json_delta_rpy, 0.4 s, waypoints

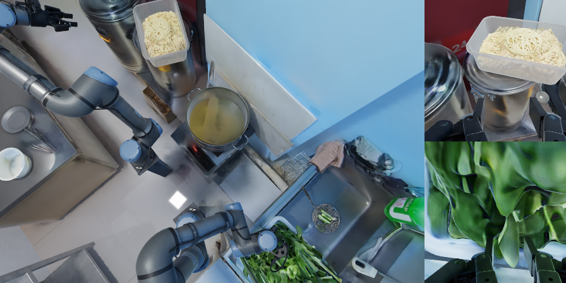R 278 -566 263, 11 -23 -97, -99 -15 -8, 34. L 199 826 656, 81 -11 -58, -14 -99 0, 50. Camera 182 -223 1510, 16 19 -97, 77 -64 0

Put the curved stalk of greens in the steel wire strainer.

{"right": {"position": {"x": 0.1, "y": -0.9, "z": -3.0}, "grip": 0.24}, "left": {"position": {"x": -0.2, "y": 0.2, "z": 0.0}, "rotation": {"roll": 0.1, "pitch": 0.0, "yaw": 0.0}}}
